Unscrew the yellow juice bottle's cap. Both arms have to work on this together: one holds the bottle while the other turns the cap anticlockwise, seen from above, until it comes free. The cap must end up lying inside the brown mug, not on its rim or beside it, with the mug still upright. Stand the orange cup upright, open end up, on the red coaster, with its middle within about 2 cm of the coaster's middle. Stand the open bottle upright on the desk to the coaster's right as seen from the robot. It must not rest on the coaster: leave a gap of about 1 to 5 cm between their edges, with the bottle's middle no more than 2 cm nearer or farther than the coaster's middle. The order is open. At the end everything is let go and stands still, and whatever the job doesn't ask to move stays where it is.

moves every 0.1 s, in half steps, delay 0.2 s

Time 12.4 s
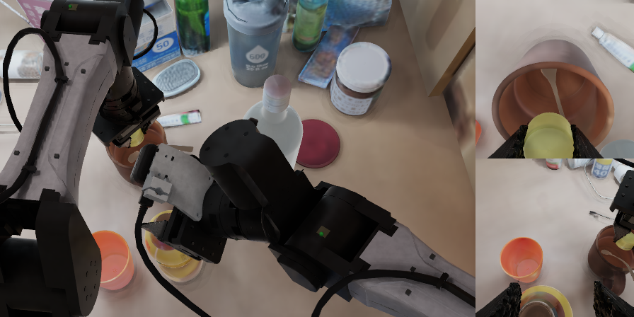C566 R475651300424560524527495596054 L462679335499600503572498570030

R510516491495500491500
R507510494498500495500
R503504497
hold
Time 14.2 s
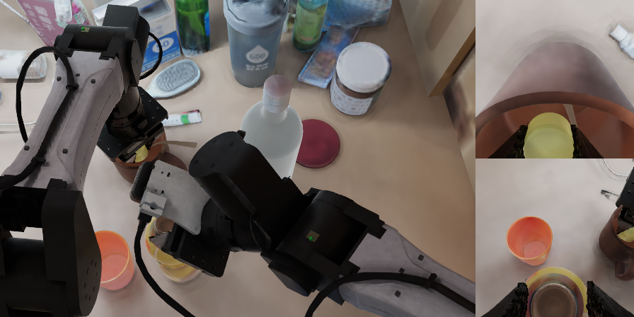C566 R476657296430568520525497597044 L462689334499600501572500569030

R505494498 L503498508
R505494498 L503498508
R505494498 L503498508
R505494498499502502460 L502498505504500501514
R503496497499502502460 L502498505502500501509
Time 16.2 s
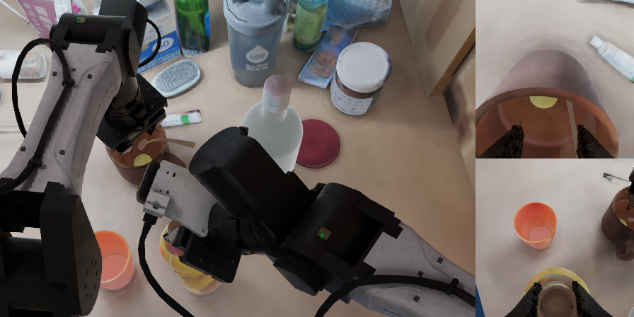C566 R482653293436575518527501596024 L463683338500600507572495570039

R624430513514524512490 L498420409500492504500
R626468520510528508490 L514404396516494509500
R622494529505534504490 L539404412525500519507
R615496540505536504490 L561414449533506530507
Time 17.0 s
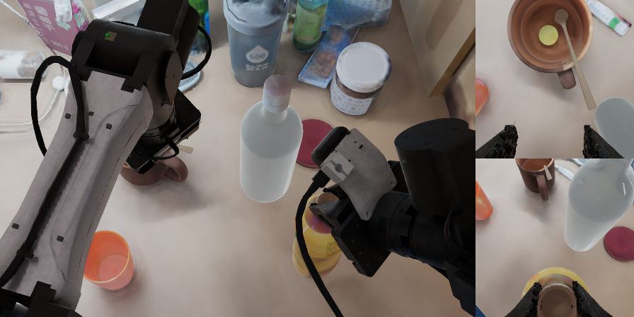C566 R525644300450574545566500575024 L475663323490598517575496566048

R579476598516534509490 L475478503510494513500
R574478611516532509490 L478480500509496510500
R572474626521530506490 L481480499508498507500
R577464636526528506490 L484480498508498507500
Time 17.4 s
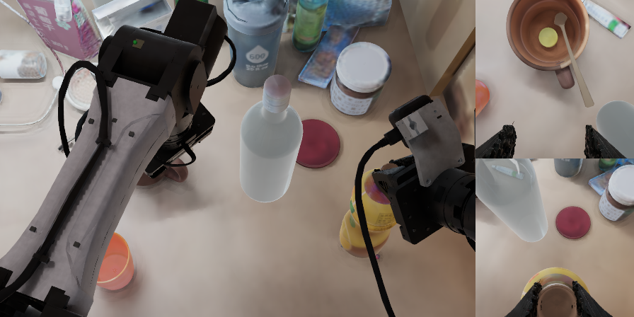C566 R543646310466576555585501552024 L476663323484597519575499566049

R576456643531526504490 L488482497507500505500
R577448652533524503490 L490482498507500503500
R557446652536518502490 L494484498
R542448648539514500490 L498488499
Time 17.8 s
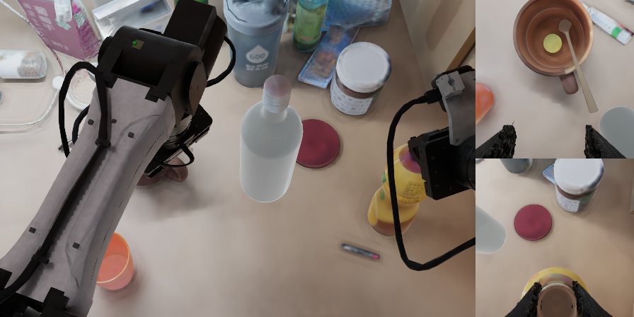C566 R557653323477579557594503535024 L475662323481596521575500567049

R523452632537510500490
R513456617535506499490
R506452604533504498490 L502504501
R503456594530504499490 L502504501
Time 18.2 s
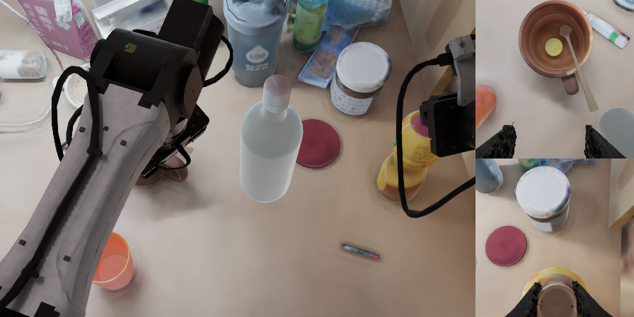C566 R563656337481577560596502527024 L474660322481595523574499567049

R504456577529502499490 L502504501
R502456565524500499490 L502504501
R501456556522500498490 L502504501
R501458552522498498490
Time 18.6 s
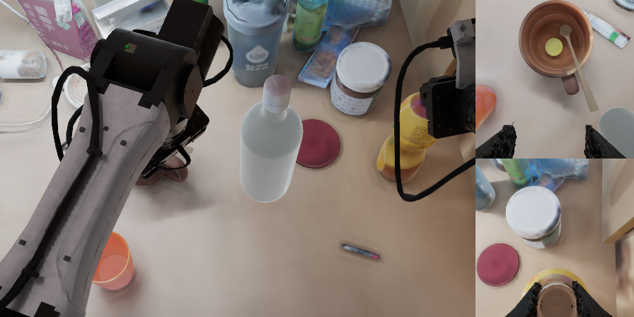C566 R563656343483575564597501525024 L474660322481595523574499567049

R501458552522498498490
R501458552522498498490
R500458548522498498490
R498458538520498499490
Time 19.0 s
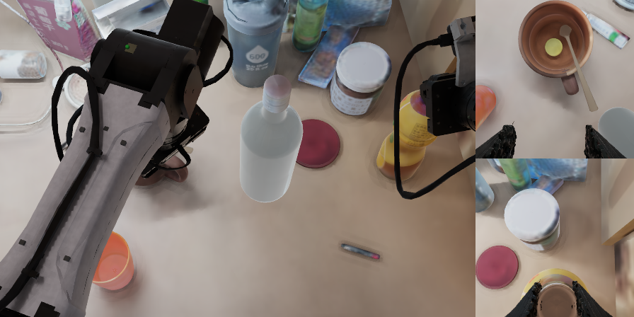C566 R564656344483574565597501524024 L474660322481595523574499567049

R498462527518498499490
R499468519513498499490
R500478511509498499490
R499490504
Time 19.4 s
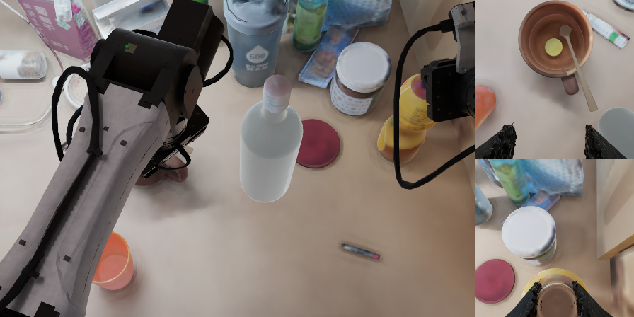C566 R564653348484571569597498525024 L474660323481595523574499567049

R498496499
hold
hold
R493502506
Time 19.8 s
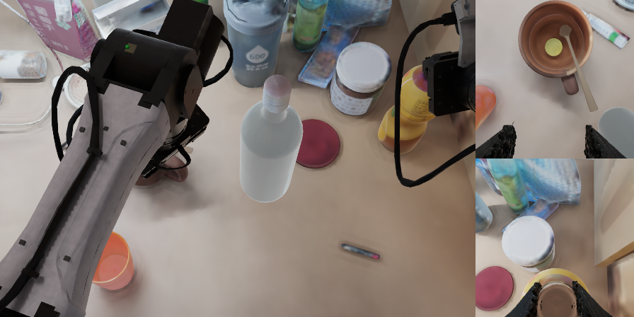C566 R564651350484569571597498525024 L474660323481595523574499567049

R488504513
R483508521502500501490
R482512529
R486514529
R493514529502504501490
R497512523504506501490
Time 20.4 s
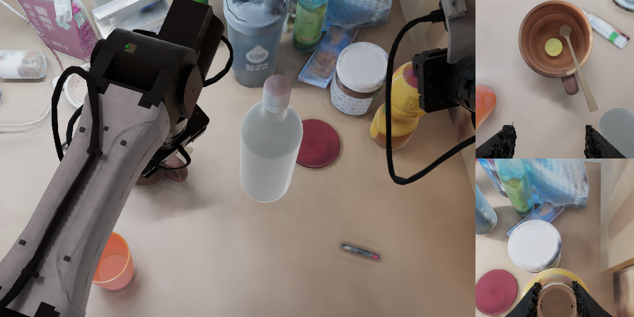C566 R560653352482568571596498527024 L474660323481595523574499567049

R501508520504506501490
R502508516504506501490
R502514512502506501490
R501520507
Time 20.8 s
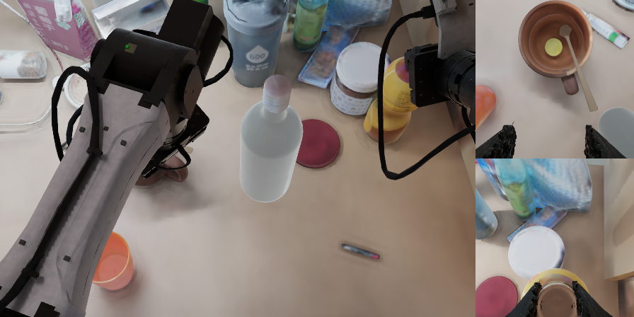C566 R559654355481567571596498527024 L474660323481595523574499567049

R502522505
R500520504
R501522503
R501522503
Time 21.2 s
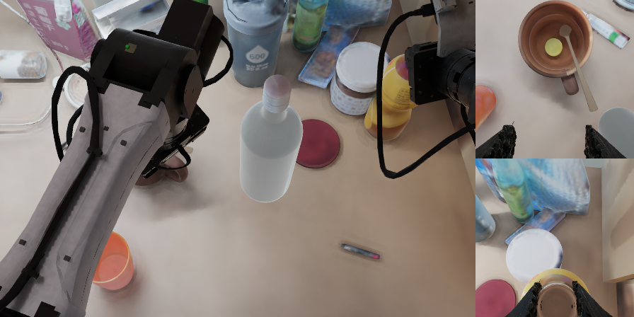C566 R559654355482567572596497527024 L474660323481595523574499567049

R499522502
R499522502
R499522502
R500522500
R501520498
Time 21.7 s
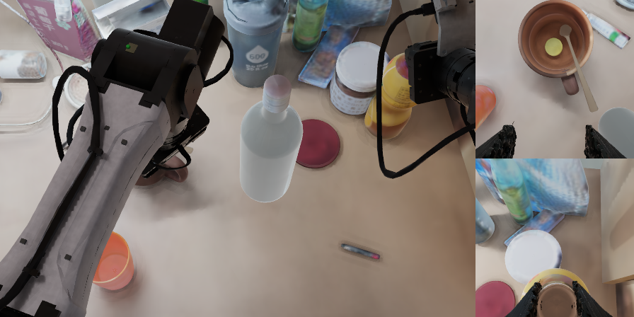C566 R559654356483566573596497526024 L474660323481595523575499567049

R500514496
R499506497
hold
hold
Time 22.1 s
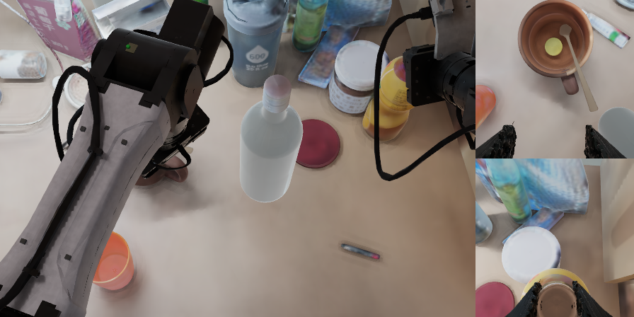C566 R559656356483567573597497525024 L474660323481595523575499567049

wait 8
R501504498496500499490
R501506498
R501506498
R501506498
R501504498496500499532
R501506498496500499532
R501506496496500499526
R503518488490500498500
R503522486487500499500
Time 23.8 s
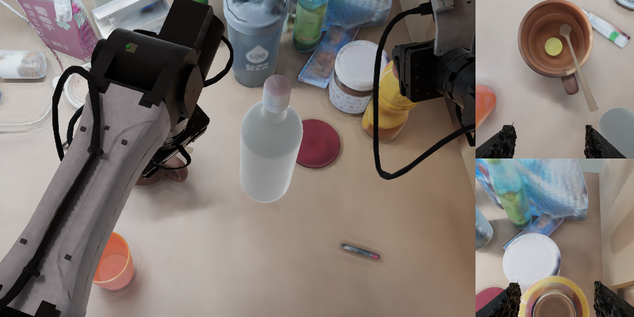C566 R559654358483564575597497525055 L474660323481595523575499567049

R503522486487500499500
R503522486489500500500
R508506475489500500500
R513486467492500499500
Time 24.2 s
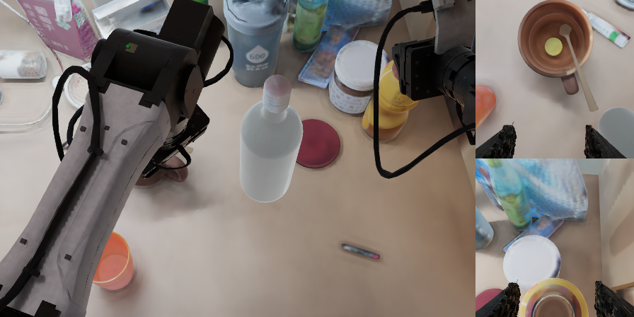C566 R559654357483565574597497525055 L474660323481595523575499567049

R522462440494500500500
R525436415497498501500
R503438389500494504500
R472460377500488506500
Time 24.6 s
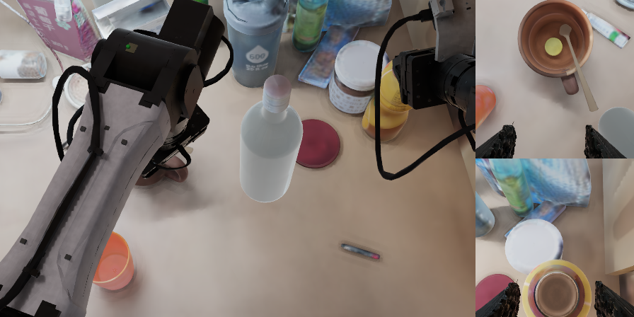C566 R560655353483570570597498525055 L474660323481595523575499567049

R427510371489480511500
R395556370475474514500
R378574374471470514500
R381572377472472517500
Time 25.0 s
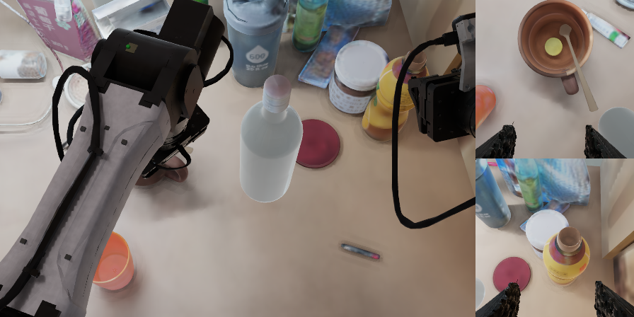C566 R556645337479566572596499529055 L474660323481595523575499567049

R387564379476472516510
R390558383480470513510
R389556389484466513511
R390556393487464510507
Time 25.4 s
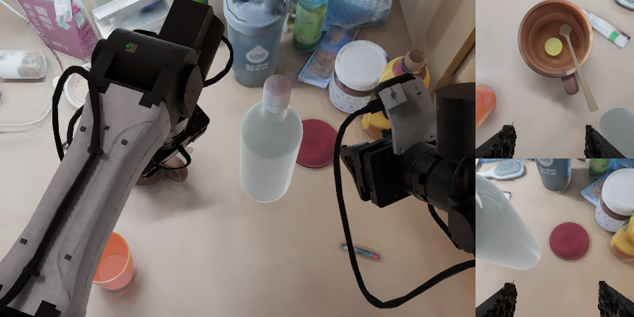C566 R536654319463572558588507547063 L474660323481595523575499567049

R387556405494462510510
R379546419504460512507
R373538440516462515510
R365534455524464516507
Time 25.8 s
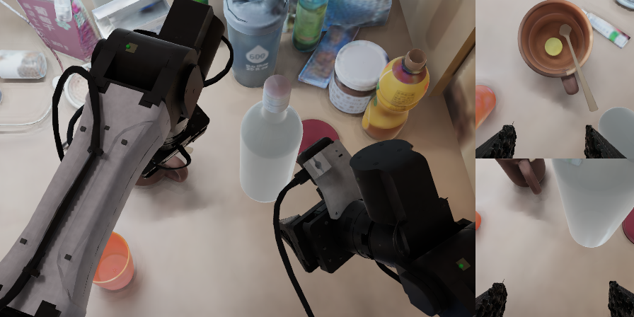C566 R516663300448575540572514567076 L474660323481595523575499567049

R361534466531468519510
R359530469539472522507
R361520477541480527506
R360512483542486530500
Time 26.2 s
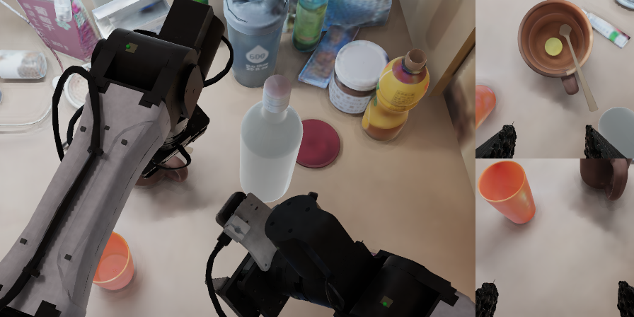C566 R494671288435570529551511585089 L474660323481595523575499567049

R379506501536494529500
R399504516529500529500
R428498534523504524500
R442492537517506522500
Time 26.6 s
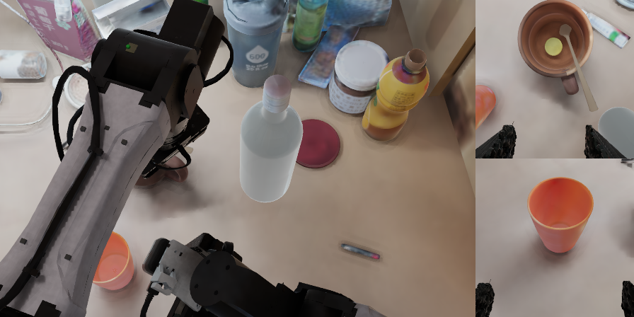C566 R473679282427562529538501592093 L474660323481595523575499567049

R459476531514504519500
R471466525512504518500
R482464519511502515500
R490472515510502513500
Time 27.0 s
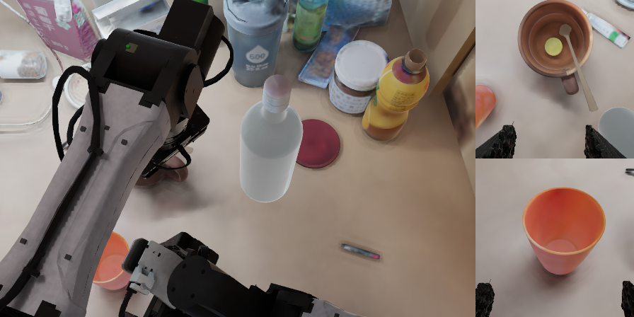C566 R467683284425558532539499592093 L474660323481595523575499567049

R492476514509502510500
R492480514510502508500
R496484511506502507500
R499490508505502504500
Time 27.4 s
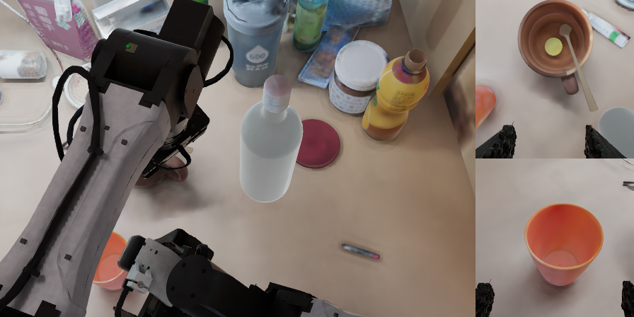C566 R465681285423554533539498592093 L474660323481595523575499567049

R500496504
hold
hold
R503504499
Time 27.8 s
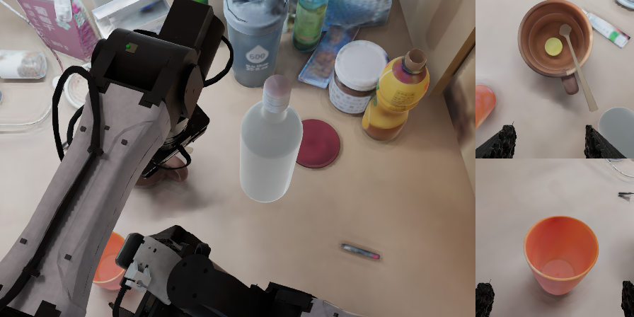C566 R464679286422551535539497592093 L474660323481595523575499567049

R503504499
R503504499
R503504499
R503504499
R503504499
R503504499
R492518503
R483530510
R463548522
R447552530
R436532535501500507500
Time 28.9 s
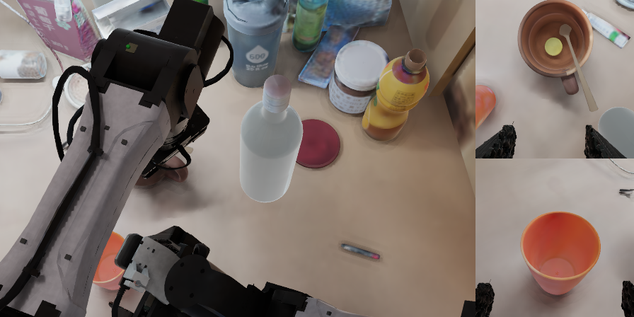C566 R464683286423553535539497592093 L474660323481595523575499567049

R435514532504500510500
R444498527504498512500
R452496522503498510500
R465498518501498507500
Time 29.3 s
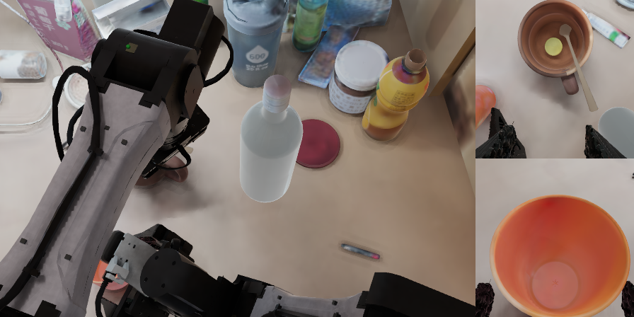C566 R456692290424555535540496592093 L474660323481595523575499567049

R471500514
R481500510
R484498507
R490496504
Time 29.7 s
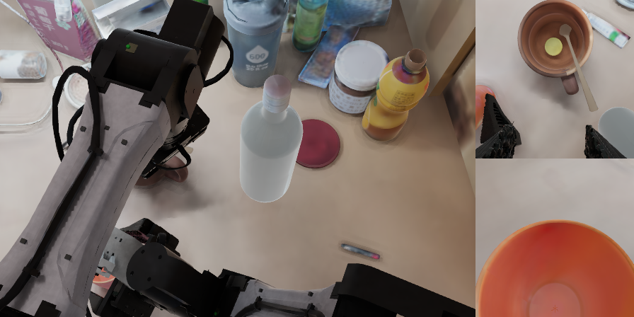C566 R452693292423553536540496592093 L474660323481595523575499567049

R488496504
R490496504
R490496504
R490496504
R493496501
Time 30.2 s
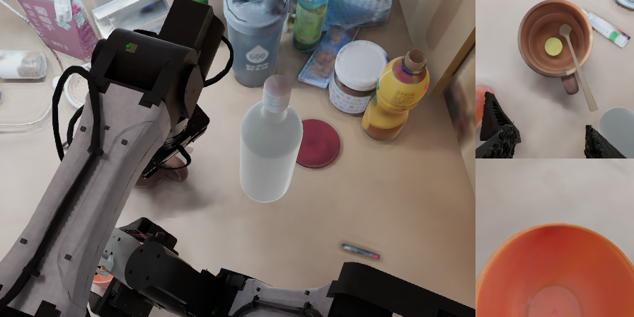C566 R452693293423553536540496591093 L474660323481595523575499567049

R496498499
hold
hold
hold
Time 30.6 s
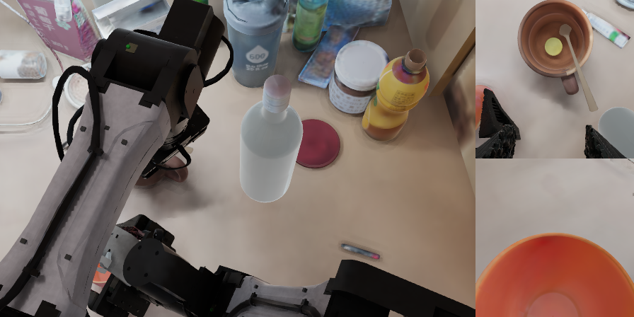C566 R450692294422552536540497592093 L474660323481595523575499567049

hold
R500502500500500500492
R500502500500500500492
R500502500500502500484
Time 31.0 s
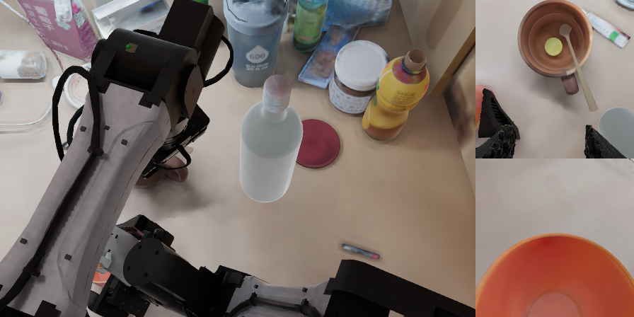C566 R450692293422552535540497592091 L474660323481595523575499567049

R500502500500502500484
R502502501500502500484
R502502501500502500484
R501502498500500500484
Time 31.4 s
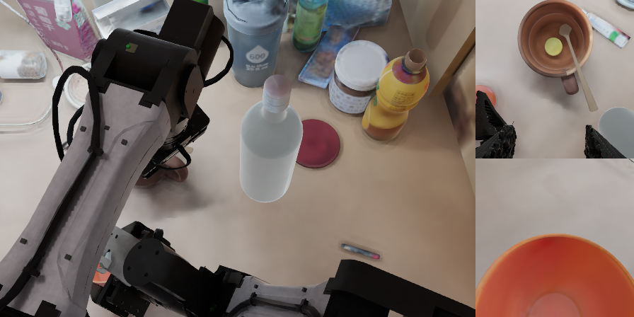C566 R450692293422551535540497592071 L474660323481595523575499567049

R501502498500500500492
R501502498500500500492
R501502498500500500492
hold
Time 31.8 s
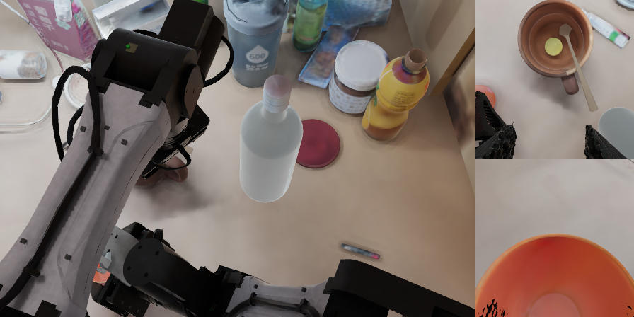C566 R450692293422551535540497592069 L474660323481595523575499567049

R501480498
R501458498
R517428494
R536398491
R577394481
R614418474
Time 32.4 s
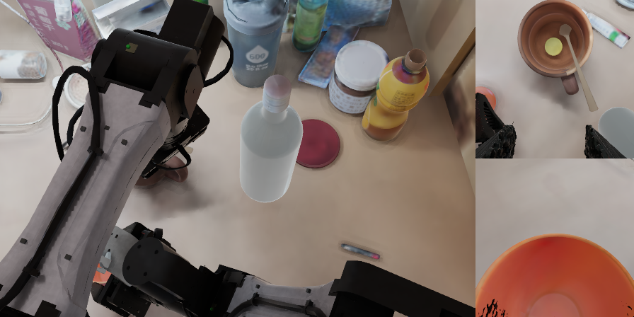C566 R451690293422552535540497592069 L474660323481595523575499567049

R655474467499500493490
R669508464496500488490
R670518480496500488490
R665512497499502491490
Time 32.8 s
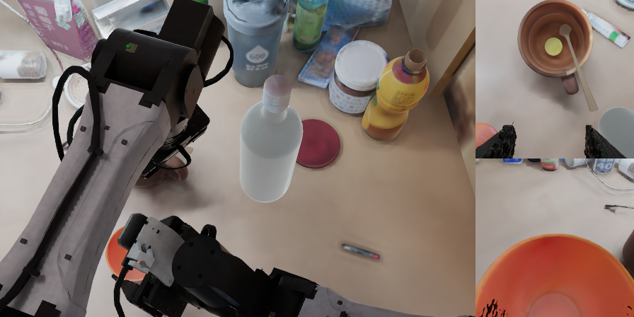C566 R468676291421548538542497591069 L474660323481595523575499567049

R659512516499506493490
R656518519495508491490
R651520522492512493490
R646522518490514492490
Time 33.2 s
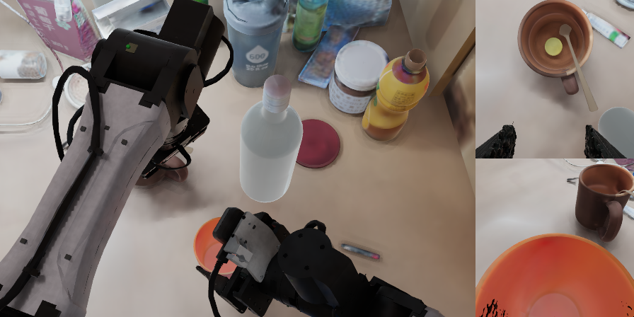C566 R495675295425548545550496587069 L474660323481595523575499567049

R641522520487516495490
R635522524486518497490
R623518536487518499490
R610508548491516501490
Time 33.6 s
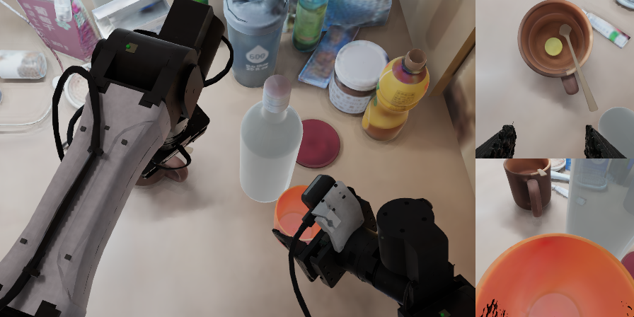C566 R518674305434548557563495577069 L474660323481595523575499567049

R576504569495508502490
R548496590502502501490
R502502591508494501490
R473500588516492502490
